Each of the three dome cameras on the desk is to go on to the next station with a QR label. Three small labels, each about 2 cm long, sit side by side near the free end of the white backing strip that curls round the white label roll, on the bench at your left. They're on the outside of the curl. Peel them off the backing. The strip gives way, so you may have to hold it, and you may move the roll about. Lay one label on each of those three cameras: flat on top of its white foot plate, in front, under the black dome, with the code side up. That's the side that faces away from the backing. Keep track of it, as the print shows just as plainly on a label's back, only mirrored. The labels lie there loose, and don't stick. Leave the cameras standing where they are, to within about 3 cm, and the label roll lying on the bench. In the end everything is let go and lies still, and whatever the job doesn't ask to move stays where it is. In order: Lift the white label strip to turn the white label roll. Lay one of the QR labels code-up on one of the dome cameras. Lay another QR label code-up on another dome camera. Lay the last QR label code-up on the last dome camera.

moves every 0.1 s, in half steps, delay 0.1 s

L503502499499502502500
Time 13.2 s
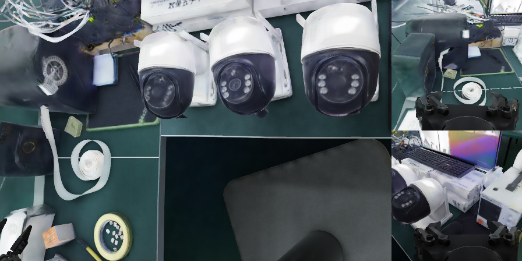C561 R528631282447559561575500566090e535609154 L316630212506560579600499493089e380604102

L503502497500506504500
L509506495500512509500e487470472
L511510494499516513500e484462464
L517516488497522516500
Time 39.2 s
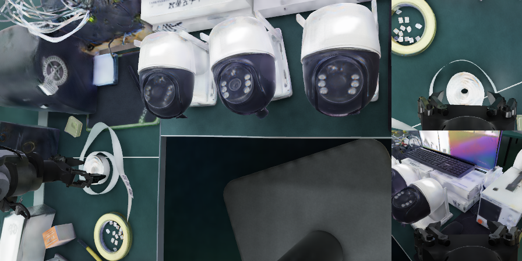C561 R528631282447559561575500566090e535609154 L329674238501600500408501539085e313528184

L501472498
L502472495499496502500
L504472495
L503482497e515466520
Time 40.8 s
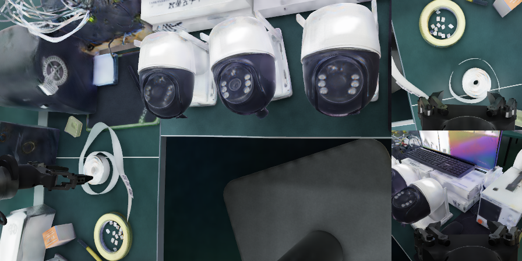C561 R528631282447559561575500566090e535609154 L336655237501600501402501520085e321505189

L497500497
L497500497
L497502497
L497502497
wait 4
L508498497497496501460
L517498497496492505460
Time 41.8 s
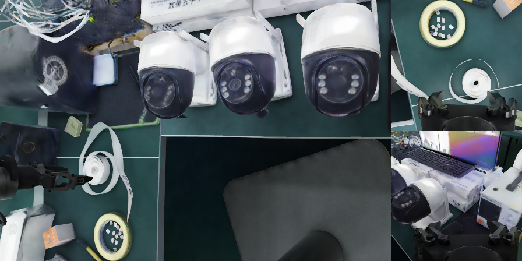C561 R528631282447559561575500566090e535609154 L336655236500600500402500519079e322504190

L527496499495490506460e528484544
L532496497493488506460e536480552
L528494495493490506472
L530496496493490506485
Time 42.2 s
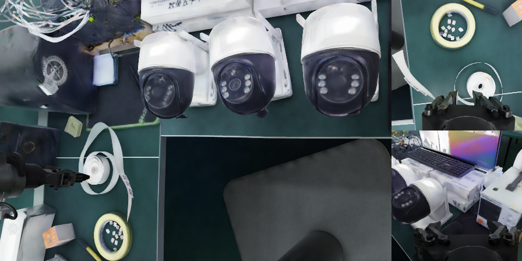C561 R528631282447559561575500566090e535609154 L341654235495600494401496509019e327502198

L532496497493488506500
L532496497493488506500e535488543
L532494497493490506500e539486544
L529494498495490506500
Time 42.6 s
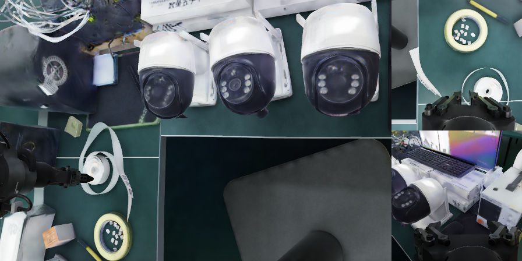C561 R528631282447559561575500566090e535609154 L346653234492599489400492501016e332500204

L525496498496492505500
L527498499496492505500
L529498500495488506500
L531498499495488506500
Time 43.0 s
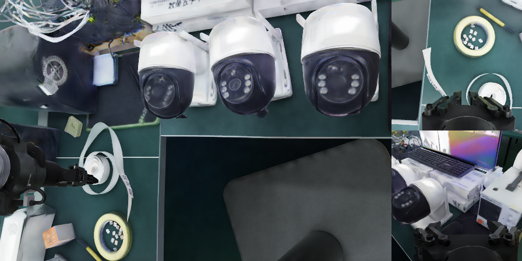C561 R528631282447559561575500566090e535609154 L351652232489598483401487493016e338499211

L530498501495488506500
L523500502496492505500
L522502504496492505500
L526504501495488506500
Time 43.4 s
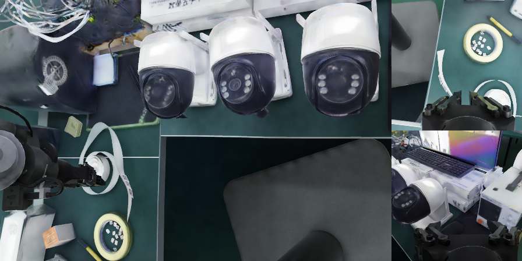C561 R528631282447559561575500566090e535609154 L357652231486596477403482486016e343500217

L527504504496490505500
L522504504496492505500e502520514
L521504503498492505500e494524508
L521506503499492502500
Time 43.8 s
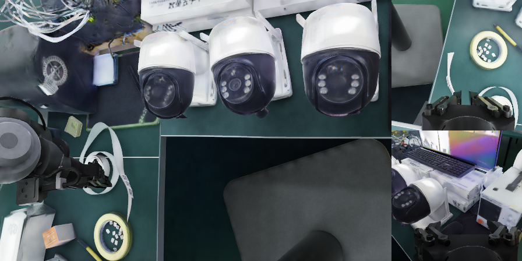C561 R528631282447559561575500566090e535609154 L362652230483594472405477479016e347502221

L516506503497492501500
L515504505497494503500
L515504505498496504500e489522504
L514504504498494504500e481526498
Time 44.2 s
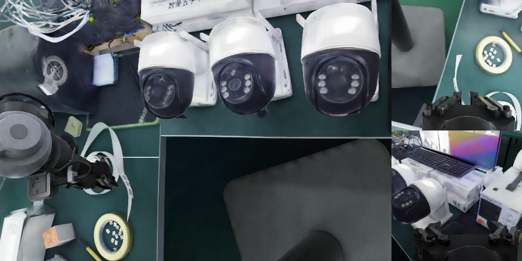C561 R528631282447559561575500566090e535609154 L364653230483593469407474475016e348505223

L515506500499494502500
L514504504500496500500
L513502501499496502500
L509502504499496502500e488520501
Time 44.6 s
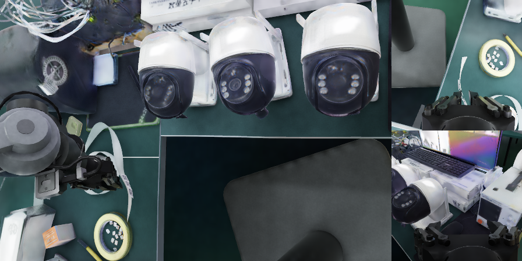C561 R528631282447559561575500566090e535609154 L367654229482593467408472472016e346509224

L512504503499496502500e483524499
L512504503499494502500
L512502503
L508502506500496500500
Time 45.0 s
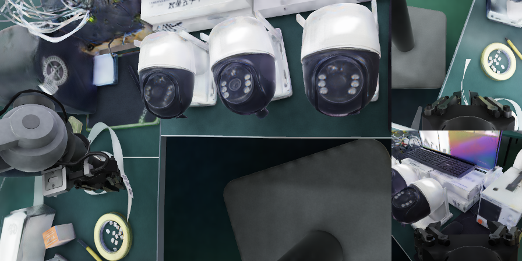C561 R528631282447559561575500566090e535609154 L369654229482592465409470470016e345512225

L510504502499496502500e491520500
L509504504499496502500e488522501
L514504502497494501500
L509502504
